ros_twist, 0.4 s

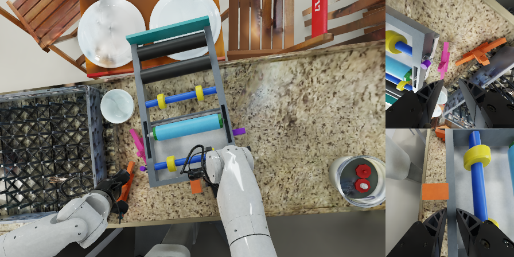R 327 -146 160, -25 28 -93, 96 19 -20, 16. L 320 137 189, 27 0 -96, -62 76 -18, 43. Camera 476 -204 1101, 0 12 -99, 1 -99 -12

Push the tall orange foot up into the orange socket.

right_twist: {linear: {x: 0.000, y: 0.000, z: 0.000}, angular: {x: 0.00, y: 0.00, z: 0.00}}
right_gripper: {position: 0.000}
left_twist: {linear: {x: -0.076, y: 0.021, z: -0.012}, angular: {x: 0.08, y: 0.25, z: 1.26}}
left_gripper: {position: 0.044}
